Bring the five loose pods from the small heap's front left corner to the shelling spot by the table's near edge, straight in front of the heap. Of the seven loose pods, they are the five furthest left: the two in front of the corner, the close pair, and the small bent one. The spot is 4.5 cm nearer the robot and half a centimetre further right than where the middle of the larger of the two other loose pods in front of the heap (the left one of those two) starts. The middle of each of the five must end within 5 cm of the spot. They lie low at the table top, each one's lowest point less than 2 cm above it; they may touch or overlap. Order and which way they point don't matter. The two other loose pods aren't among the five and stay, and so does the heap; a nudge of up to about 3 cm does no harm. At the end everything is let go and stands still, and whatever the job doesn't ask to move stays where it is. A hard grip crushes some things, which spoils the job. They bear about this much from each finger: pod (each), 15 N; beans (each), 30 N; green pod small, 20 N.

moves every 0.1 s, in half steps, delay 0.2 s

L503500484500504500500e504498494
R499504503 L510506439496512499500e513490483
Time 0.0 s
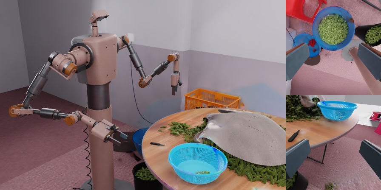C520 R475687594587535466465497406078e329661636 L564687787499600502470502405078e510666812

R499504503 L514508382492522501500e524480466
R498504501 L510510335492530501500e535468449
R498504501 L498510301492536501500e541456438
L478514289492538503500e545446430
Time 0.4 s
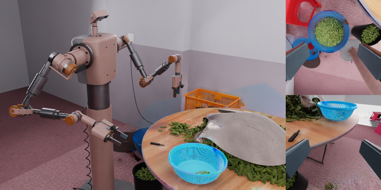C520 R475687594587535466465497406078e329661636 L567688771499600499460499408078e514663807

L462516295496536501500e544438427
L451520313500532500500e539434426
L447524343504526499500e533432428
L453526377506520498500e525436435
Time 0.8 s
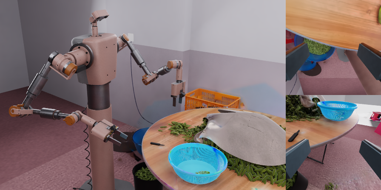C520 R475687594587535466465497406078e329661636 L563691729498600495439495421078e523652793

L461526410506514498500e517444447
L476520439505508496500e511456460
L485514465503506497500e506474475
L491508486e501492491
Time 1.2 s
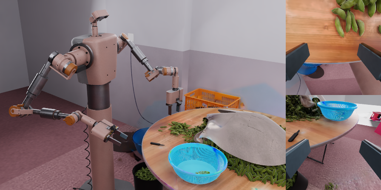C520 R475687594587535466465497406078e329661636 L555695705499600499430499429078e528640781

L494502496
L495502498
L495502498
L495502498
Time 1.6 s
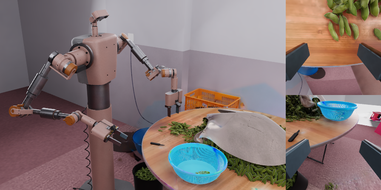C520 R475687594587535466465497406078e329661636 L554696702501600500428501430078e529637779

L495504498
L495502498
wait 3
L498508501500500500460
L497512503500500500460
L497514503500500500472
L497514503500500500488
L497512503500500500495e487516498
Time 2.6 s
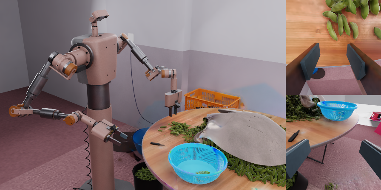C520 R475687594587535466465497406078e329661636 L553697702500600500428500431039e528637779

L499510503e486518497
L498510501
L496508501
L496508501
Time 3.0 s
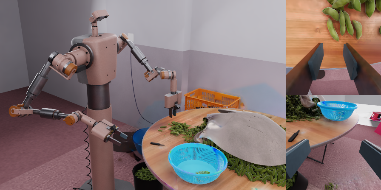C520 R475687594587535466465497406078e329661636 L553700703501600500428501430031e527640779

L498508501
L500506500
L500506500
L500506500
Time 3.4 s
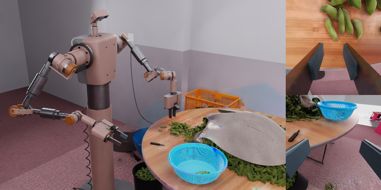C520 R475687594587535466465497406078e329661636 L552701703500600500428500430031e526641779

L500504500
L500504500
L500506500
L500506500e490510497
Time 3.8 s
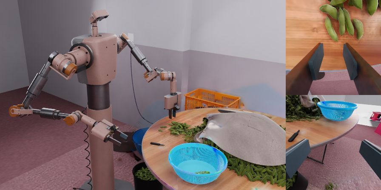C520 R475687594587535466465497406078e329661636 L552702702500600500428500430031e526641779

L500506500e490510495
L497506499
L498504501
L500504500
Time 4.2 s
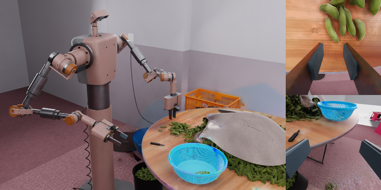C520 R475687594587535466465497406078e329661636 L552703703501600500428500430031e525642779

L500504500
hold
hold
hold
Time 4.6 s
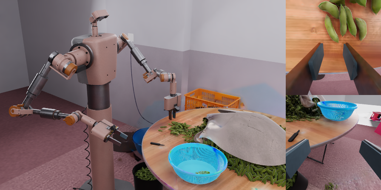C520 R475687594587535466465497406078e329661636 L552704703501600500428500430031e524643779

hold
L503504497500500500491
L504506494500500500491
L502510495
L499514498
L500516500
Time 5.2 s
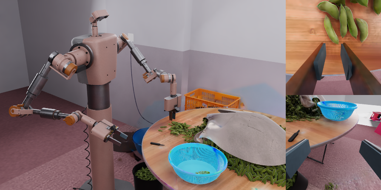C520 R475687594587535466465497406078e329661636 L552706702500600500428500430023e524643778

L500518500
L500512500
L498508501
L500508500
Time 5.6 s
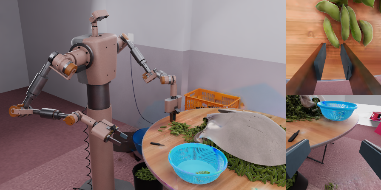C520 R475687594587535466465497406078e329661636 L553708702500600500428500430023e524643778

L502504506
L503500509
L503500509
L505500509
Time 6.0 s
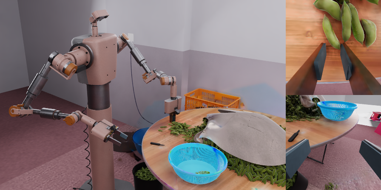C520 R475687594587535466465497406078e329661636 L553709702501600500428500430023e523644778

L505500507
L503500508
L502500506
L503500501500498500500
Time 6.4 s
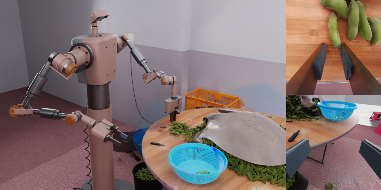C520 R475687594587535466465497406078e329661636 L554709704501600500428501430023e524644780

L503500497500494500500
L503500497
L503500497500496500500
L503498497500494500500
